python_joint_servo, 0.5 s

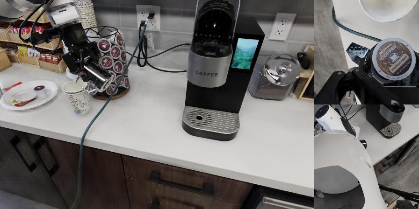R joints 11 14 -26 -118 -18 131 89, 557 -198 179, -6 -32 -94, 100 -3 -6, 70. Camera 68 -577 490, 77 23 -60, 30 -96 0
arm.servo_j([0.200, 0.236, -0.452, -2.057, -0.308, 2.282, 1.551])
arm.gripper.move(0.070)

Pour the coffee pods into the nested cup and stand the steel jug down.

arm.servo_j([0.368, 0.265, -0.483, -2.127, -0.795, 2.276, 2.032])
arm.gripper.move(0.030)
